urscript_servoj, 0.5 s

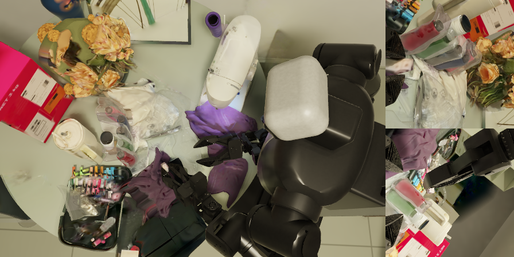R joints 28 -20 38 -108 48 -11 -17, 276 74 157, 79 61 -1, 47 -60 65, 57. L joints 43 22 -3 -140 -7 24 -9, 354 167 157, 85 -32 -43, -46 -84 -28, 21. Camera 192 287 1258, 12 -26 -96, -90 -43 0
servoj([0.4888, -0.3517, 0.6689, -1.8814, 0.8340, -0.1985, -0.2921]) # right
rq_move(99) # right
servoj([0.7536, 0.3879, -0.0532, -2.4449, -0.1258, 0.4147, -0.1525]) # left
rq_move(196) # left

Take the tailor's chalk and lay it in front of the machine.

servoj([0.4484, -0.3093, 0.6842, -1.8588, 0.8756, -0.1616, -0.2738]) # right
rq_move(85) # right
servoj([0.7810, 0.3985, -0.0937, -2.4221, -0.1622, 0.3323, -0.1233]) # left
rq_move(233) # left
